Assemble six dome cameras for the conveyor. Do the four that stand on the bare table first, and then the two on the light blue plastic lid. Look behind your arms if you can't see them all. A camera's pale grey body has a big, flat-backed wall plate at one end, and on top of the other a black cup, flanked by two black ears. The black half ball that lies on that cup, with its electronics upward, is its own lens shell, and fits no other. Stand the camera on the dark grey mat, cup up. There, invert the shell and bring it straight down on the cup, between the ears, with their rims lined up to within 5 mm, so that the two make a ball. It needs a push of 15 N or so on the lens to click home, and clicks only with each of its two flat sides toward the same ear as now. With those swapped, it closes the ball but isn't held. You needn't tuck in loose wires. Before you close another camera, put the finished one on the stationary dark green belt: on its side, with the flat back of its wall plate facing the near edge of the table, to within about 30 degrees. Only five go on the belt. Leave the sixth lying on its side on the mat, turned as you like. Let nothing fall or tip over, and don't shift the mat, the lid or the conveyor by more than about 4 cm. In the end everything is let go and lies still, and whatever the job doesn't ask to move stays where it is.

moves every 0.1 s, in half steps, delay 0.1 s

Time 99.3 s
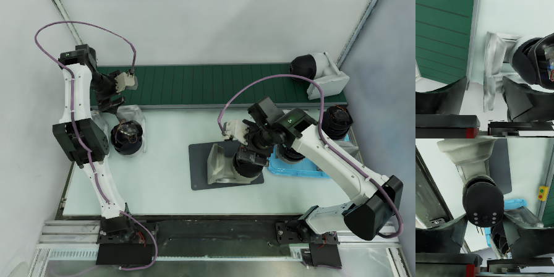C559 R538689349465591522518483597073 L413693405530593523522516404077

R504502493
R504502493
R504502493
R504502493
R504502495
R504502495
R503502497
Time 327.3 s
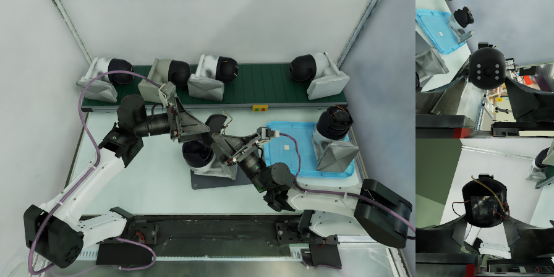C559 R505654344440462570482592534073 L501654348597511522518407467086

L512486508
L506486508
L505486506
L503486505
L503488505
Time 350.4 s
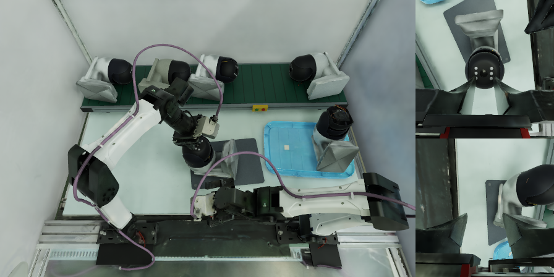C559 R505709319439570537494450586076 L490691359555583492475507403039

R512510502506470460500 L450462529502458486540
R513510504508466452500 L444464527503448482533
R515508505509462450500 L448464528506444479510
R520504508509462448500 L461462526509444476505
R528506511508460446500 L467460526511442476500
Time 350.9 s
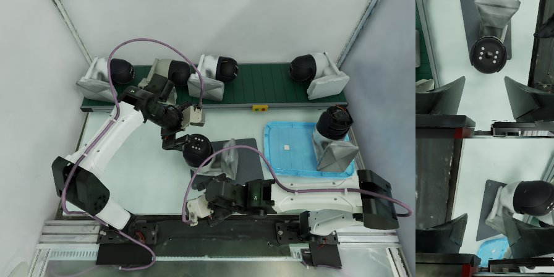C559 R504707320447579531470449581076 L481686362559580507501507400085

R531502516508460444500 L470458522511442476500
R534500519507460443500 L470454522513440479500
R537498522507460443500 L466450521513438479500
R539496524507458443500 L465450521513436479500
R542494527507458442500 L457450516513436479500
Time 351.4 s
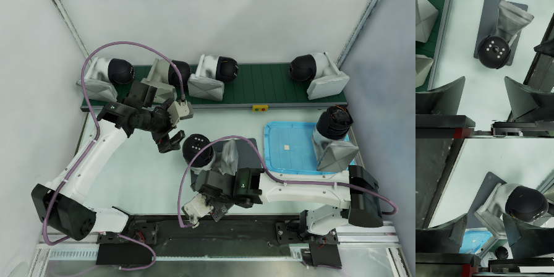C559 R505704325463589527442455568076 L475681361561574529534508406085

R543492530505458441500 L454450513513436479500
R544490534505458441500 L448448507513434479500
R547488539506458439500 L444446504512434481500
R549486546506458439500 L441446501512434481500
R551484553508458438500 L438446498510434480500
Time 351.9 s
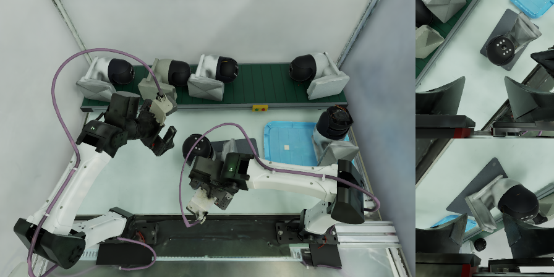C559 R507699332481595526419470550076 L467674358554566552565507424085

R552484555508462440500 L452462507508450486500
R552486551508466444500 L467476513505466489500
R548490543507470450500 L482490518504480495500
R542496527504478459500 L488496519502488499500
R539496522503480463500 L490494518504490499500
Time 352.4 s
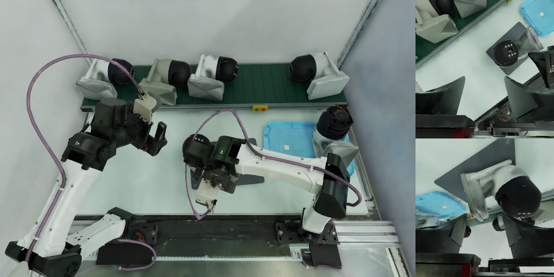C559 R511694342498596529406488532076 L461669356546561565580503440085

R535498521502484467500 L492494519504492499500
R534498520501486469500 L493492517504494499500
R531498522500488471500 L496492513504496499500
R530500517500488471500 L501490511
R528500517500488471500 L502490507
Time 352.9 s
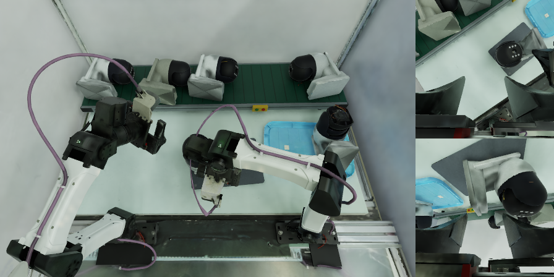C559 R513693346504595531403496524076 L459669358543561566583503444085

R528500517500488471500 L503490503
R530502513500492473500 L502494501
R529504509501494477500 L502494501
R526506504499498481500 L502496499
R525506501499498483500 L502496499
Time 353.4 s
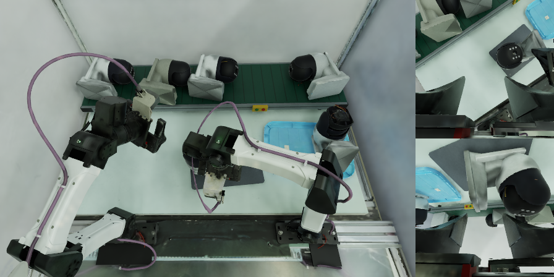C559 R513691349507594533402501519076 L459669359543560567583504444085

R525508499499500483500 L502496499
R525508499499500483500 L501496498
R523508501498500485500 L500496500
R517506499497500489500 L500496500
R511504499498500493500
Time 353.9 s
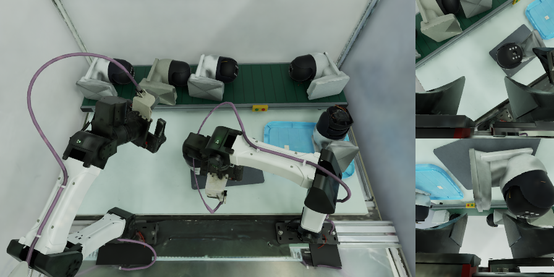C559 R515692349512594533402506518076 L459669359543560567583504444085

R504500499
hold
hold
R496500501
R496500501
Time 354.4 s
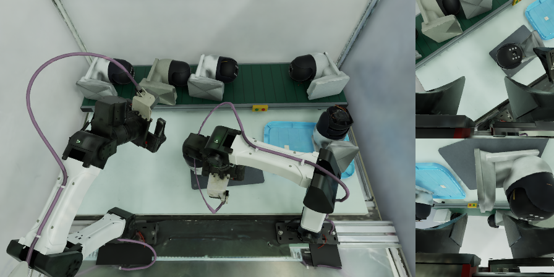C559 R517692349515593532402509518076 L459668359543560568583504444085

R496500501
R496500501
R496500501
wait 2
R498520508499498502489
R500540515499494502489
R504558520500496500492
R511568518
R507558517
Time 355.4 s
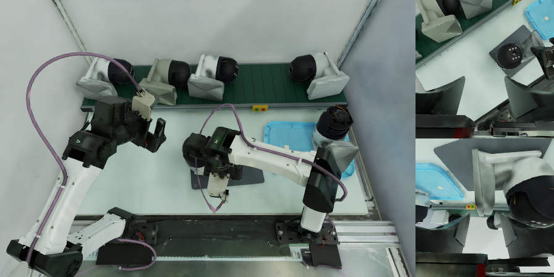C559 R517697351515593532402510517065 L459668359543560568583504444085

R503538511
R502532509
R504530507
R509534505
R511534503
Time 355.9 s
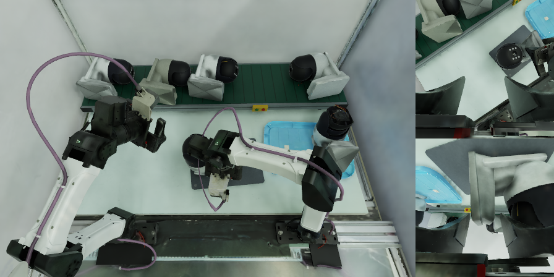C559 R517703354514593533402508516065 L459668359543560568583504444085

R510532503
R510530503
R512532502
R512530502
R511524499
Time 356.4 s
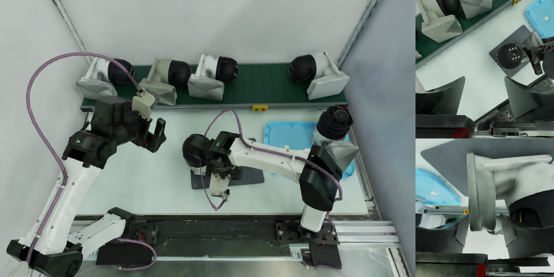C559 R518707355513593534402508516065 L459668359543560568583504444085

R509518497
R510518495
R510518495
R512518493
R510514495
